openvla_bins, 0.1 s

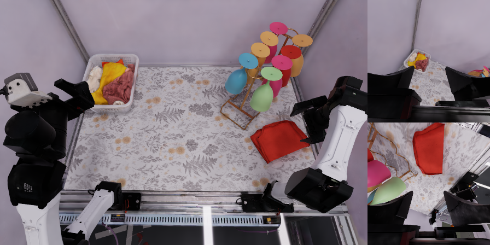R 416 16 778, 12 25 96, 25 93 -27, 91. L -305 -83 573, -21 -85 49, 92 -34 -21, 91. Camera 936, -2 -50 -86

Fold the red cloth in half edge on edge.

done
